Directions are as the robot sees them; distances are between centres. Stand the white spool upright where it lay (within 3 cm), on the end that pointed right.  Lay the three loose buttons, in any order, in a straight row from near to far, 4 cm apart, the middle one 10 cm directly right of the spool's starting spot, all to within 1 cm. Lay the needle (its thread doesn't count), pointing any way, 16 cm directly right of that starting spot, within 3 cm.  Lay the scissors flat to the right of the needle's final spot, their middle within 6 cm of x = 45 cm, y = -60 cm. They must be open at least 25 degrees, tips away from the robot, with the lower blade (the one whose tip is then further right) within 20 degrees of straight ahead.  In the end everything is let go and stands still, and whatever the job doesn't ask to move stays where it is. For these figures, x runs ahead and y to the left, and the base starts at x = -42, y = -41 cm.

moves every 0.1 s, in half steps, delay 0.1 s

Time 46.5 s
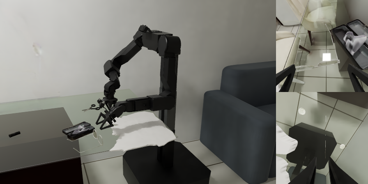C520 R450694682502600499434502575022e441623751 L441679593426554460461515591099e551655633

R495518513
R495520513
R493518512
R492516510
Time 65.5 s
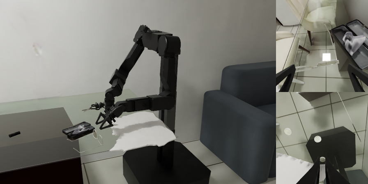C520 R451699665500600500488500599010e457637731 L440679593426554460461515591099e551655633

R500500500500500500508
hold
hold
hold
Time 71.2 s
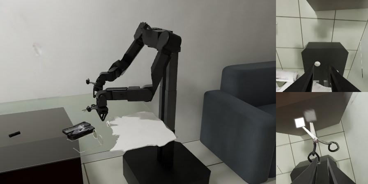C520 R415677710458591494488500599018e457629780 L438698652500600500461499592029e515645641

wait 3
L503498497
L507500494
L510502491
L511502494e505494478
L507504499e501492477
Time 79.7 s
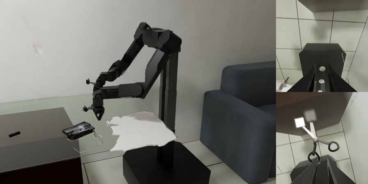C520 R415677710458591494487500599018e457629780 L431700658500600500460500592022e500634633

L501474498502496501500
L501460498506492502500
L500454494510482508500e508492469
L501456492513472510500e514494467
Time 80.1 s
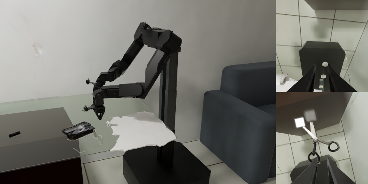C520 R415677710458591494487500599018e457629780 L433697657502600502454500589022e501634632

L502458486511472509500
L500456489515470511500
L505458493520468510500
L515468491520466508500
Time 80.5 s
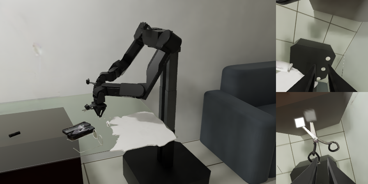C520 R415677710458591494487500599018e457629780 L433690653496600508436492576022e504634627

L519480486518466508500e534510480
L518482483518466509500e536510480
L517480470511468509505
L521486476517466507505
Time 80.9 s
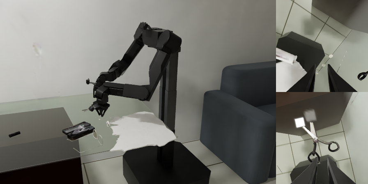C520 R415677710458591494487500599018e457629780 L437688650490598516420482557023e510637625

L521490481518466508500
L520488478518466509500
L520486478518466509500
L518484482518464509500
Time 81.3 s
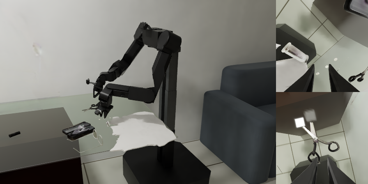C520 R415677710458591494487500599018e457629780 L442689644482596521409476534026e519642627

L518484483520464510500
L515482491521466511500
L513484488520466510500
L513484484518464509500e530522558
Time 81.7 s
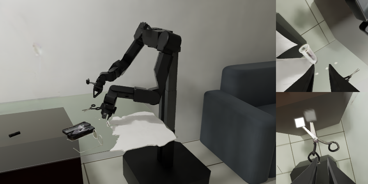C520 R415677710458591494487500599018e457629780 L446689638474593525405471508026e527647632

L506482496511478509500e518514546
L505486504513480510505
L506486496511480509505
L508488490512480507500
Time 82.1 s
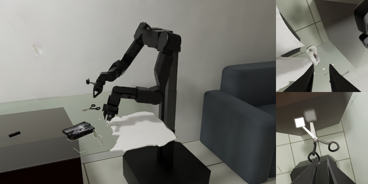C520 R415677710458591494487500599018e457629780 L448689635467590526406468491029e530650639

L505494498508486506500
L500498500506490507500
L500500506506492507500
L502500505505494504500
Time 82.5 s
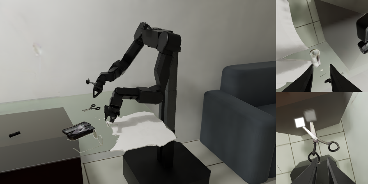C520 R415677710458591494487500599018e457629780 L450690633463589526408467481031e532651643

L500500506505498504500
L498502506
L500502506e498500521
L501498509e498500521
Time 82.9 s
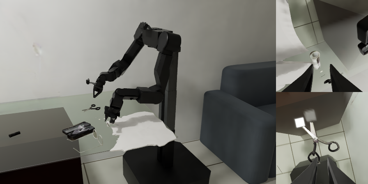C520 R415677710458591494487500599018e457629780 L450691633461588526408466481031e532651644

L498496510
L499494508
L500494506
L500492506
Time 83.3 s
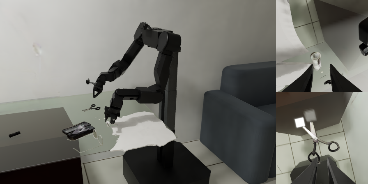C520 R415677710458591494487500599018e457629780 L450691633462588526408466480031e532651646

L498492504
L498494504
L497492501
L497494501
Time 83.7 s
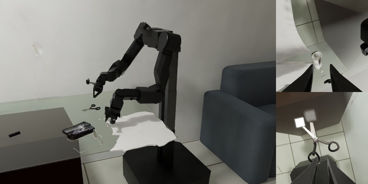C520 R415677710458591494487500599018e457629780 L450691634461588527408466479031e532652647

L500496500
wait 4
L500502500500498496500
L499504502502498490500
L496512505504498484500
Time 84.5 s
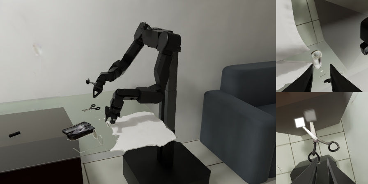C520 R415677710458591494487500599018e457629780 L451692634462588528408468477031e531651646

L494522504502500479500
L489520500500502485500
L491522501499502491500
L497520501
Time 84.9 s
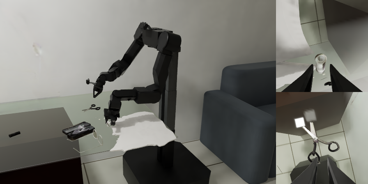C520 R415677710458591494487500599018e457629780 L451696635471591530406477476031e528650645

L498514506
L498510504502500496481
L500508504502500496481
L501506503500500496489
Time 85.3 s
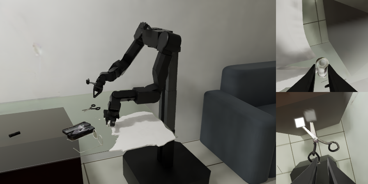C520 R415677710458591494487500599018e457629780 L450697635471591530406477476021e528650646

L502504501499500497492
L500504500499500497492
L498502499499500497492
L500496500496502498490
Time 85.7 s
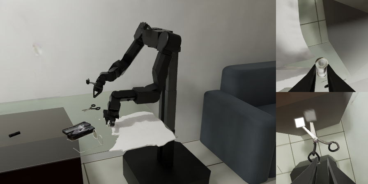C520 R415677710458591494487500599018e457629780 L449697635471591530406477476020e527650646

L502490501491506501490
L501470498483510504490
L503456499476512505490
L500458494477512508490e513502501
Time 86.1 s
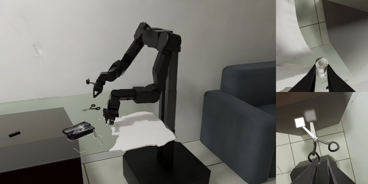C520 R415677710458591494487500599018e457629780 L449695637472593525405476481020e527650646

L499466487482508508490e511500500
L502482496494504504490
L502490501
L503494497
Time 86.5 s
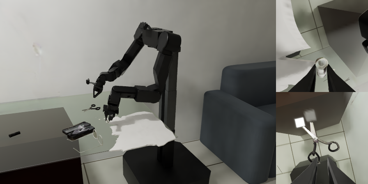C520 R415677710458591494487500599018e457629780 L449690636470594519405472487020e528651646

L505494493
L502494494
L504496495
L503496493
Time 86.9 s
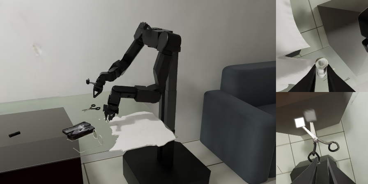C520 R415677710458591494487500599018e457629780 L449690636470593518405472488020e528651646

L502498494
L502496496
hold
L500496500495502502490
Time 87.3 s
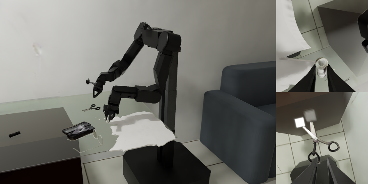C520 R415677710458591494487500599018e457629780 L449690635470594518405471488020e529651646

L500498500490504503490
L500496504481510505490
L498494506471514508490
L497490512470516509490
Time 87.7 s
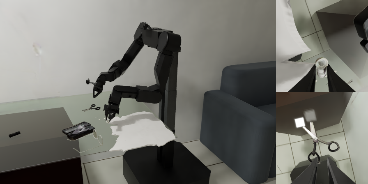C520 R415677710458591494487500599018e457629780 L450690634468594509405468495020e531651647

L495490517470518509490
L492488520469518511490
L492488520469518511490
L495488522472518510490
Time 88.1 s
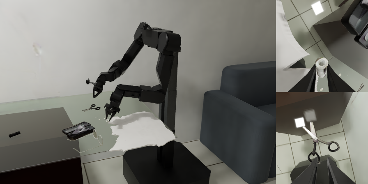C520 R415677710458591494487500599018e457629780 L450689634462592491408464515020e536653649

L494488519470518509490
L494488515468518510490
L497490514469518511490e525500493
L499492513470518509490e526498485
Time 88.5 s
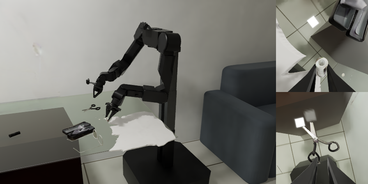C520 R415677710458591494487500599018e457629780 L449688636454586476414463534020e541654652

L501490503466518508490
L501492498466516510490
L500496506468518509490
L504502502466518508490
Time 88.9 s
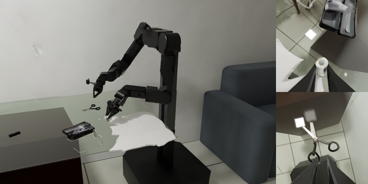C520 R415677710458591494487500599018e457629780 L448686637444575464421467552020e546654650

L501506498466518508490
L504514500465516505490
L504516500466516503490e515494478
L504516502468518504490e514494476
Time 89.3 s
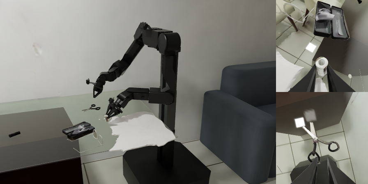C520 R415677710458591494487500599018e457629780 L448685637434560454431475568020e551654648

L503514497465518505490
L505516498465516505490
L505518504466518503490
L504518500471516503490
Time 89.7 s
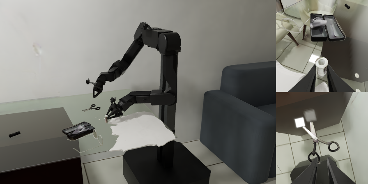C520 R415677710458591494487500599018e457629780 L447686637425544450440489580020e553653644

L505520498478512502490
L505522498486506498490
L504522502492504499490
L502516501
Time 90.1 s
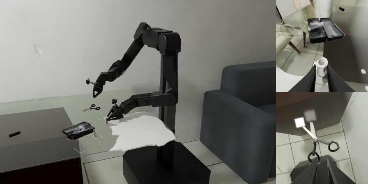C520 R415677710458591494487500599018e457629780 L448689637421536450446498584020e554653642

L502512501
L500510500
L500506500
L500506500
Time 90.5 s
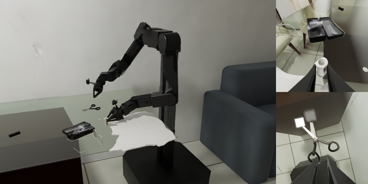C520 R415677710458591494487500599018e457629780 L448691637420535450447500585020e554653642

hold
hold
hold
L497502501501500498523
L499500502501500498523
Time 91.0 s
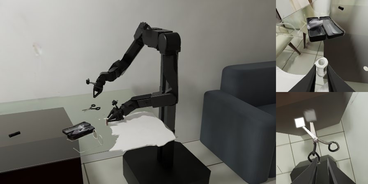C520 R415677710458591494487500599018e457629780 L448691637421535450447500585022e554653642

L497496501500500500517
L498496499
L498496499
L497496501
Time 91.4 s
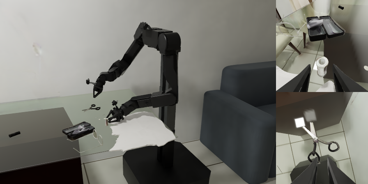C520 R415677710458591494487500599018e457629780 L448692637421535450447500585041e554653642

L497496501
L505494504
L510490508
L520480515
L531472524
L538456529
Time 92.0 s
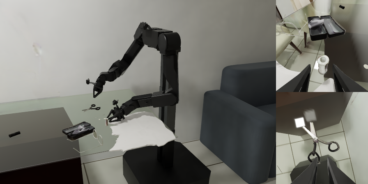C520 R415677710458591494487500599018e457629780 L450690638422536450446501584041e556653642

L538442524
L540428503
L541424489
L546432467
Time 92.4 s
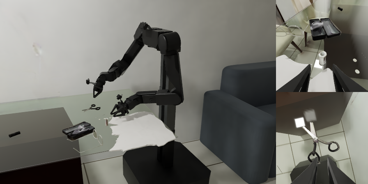C520 R415677710458591494487500599018e457629780 L459680641422537450446501584041e565652641

L548444457
L542456457
L537462457e546480473
L529466462e539482479
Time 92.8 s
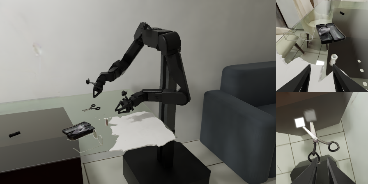C520 R415677710458591494487500599018e457629780 L466673634421536451448500585041e573648634

L529470466
L523474471
L519478475
L517482481
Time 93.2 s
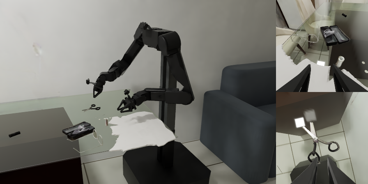C520 R415677710458591494487500599018e457629780 L470669630421536450447500585041e577646632

L515484485
L513486484
L514484482
L514484482
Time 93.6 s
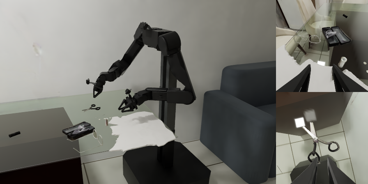C520 R415677710458591494487500599018e457629780 L472668627421536450447500585041e579645630

L512486486
L508490490
L507492494
L507492494
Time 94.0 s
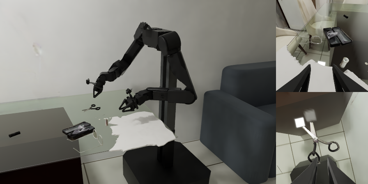C520 R415677710458591494487500599018e457629780 L473667626421536450447500585041e581644628

L507492494
L504494495
L501496498
hold
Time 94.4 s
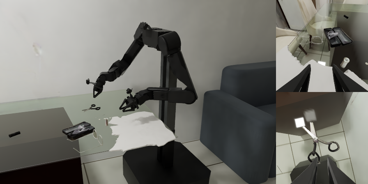C520 R415677710458591494487500599018e457629780 L473666625421536450447500585041e581644628

hold
hold
hold
hold
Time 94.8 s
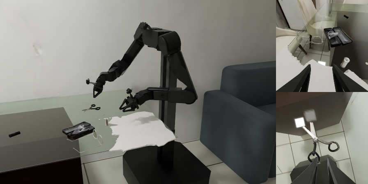C520 R415677710458591494487500599018e457629780 L473666625421536450447500585041e581644628

hold
hold
hold
hold
